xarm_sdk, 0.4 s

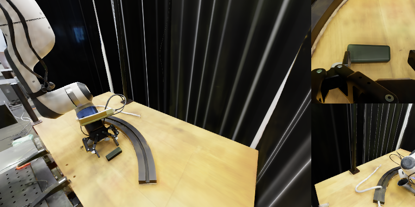R 396 -92 28, -7 -75 -66, -100 5 4, 88. Camera 243 -503 480, 67 57 -49, 64 -77 -3
arm.set_servo_cartesian([396.4, -92.4, 28.3, 176.1, -48.3, -89.8])
arm.set_gripper_position(850)

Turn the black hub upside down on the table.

arm.set_servo_cartesian([408.3, -105.1, 14.9, 179.3, -50.2, -92.3])
